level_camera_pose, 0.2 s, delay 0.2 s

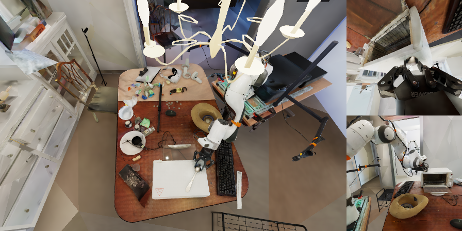R 167 978 232, -38 71 -59, 84 1 -53, 44. Camera 1195, 0 84 55, 100 0 0
R542744308462571441584501447044

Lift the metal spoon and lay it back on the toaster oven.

R542744309462572442584501446057
